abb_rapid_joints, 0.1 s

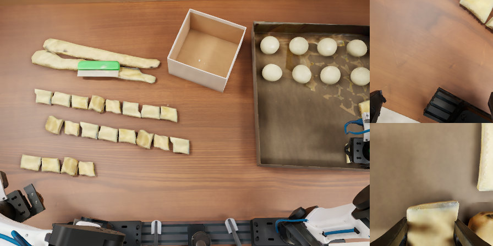R joints -50 98 50 -31 -11 -47, 220 -467 22, 25 -1 -97, -4 -100 0, 39. L joints 77 66 49 -66 8 46, 67 433 128, 17 8 -98, 50 -87 1, 94. Camera 38 27 919, 29 0 -96, -2 -100 -1
T_ROB_R: MoveAbsJ [-50.1,97.9,49.8,-31.4,-10.9,-47.4], vmax, fine, tool0;
T_ROB_R: g_MoveTo 39.0;
T_ROB_L: MoveAbsJ [76.8,65.9,49.1,-65.7,7.9,46.3], vmax, fine, tool0;
T_ROB_L: g_MoveTo 94.4;

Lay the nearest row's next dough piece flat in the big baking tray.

T_ROB_R: g_MoveTo 48.2;
